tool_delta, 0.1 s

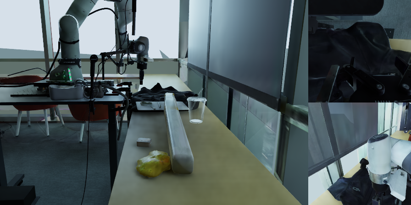R -99 275 1881, -7 100 -1, -6 1 100, 89. Camera 365, 0 22 98, 100 0 0

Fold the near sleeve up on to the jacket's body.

R511492490498498505501
